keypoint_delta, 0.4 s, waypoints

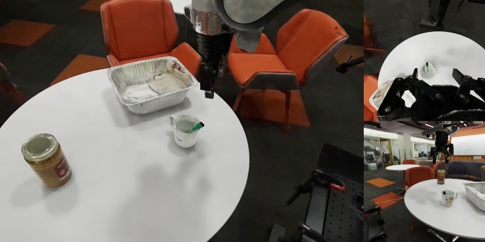R 114 372 501, 19 98 3, -35 9 -93, 88. Camera 660, 5 71 70, 100 -7 0

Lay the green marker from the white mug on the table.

R430598576533501466538479464
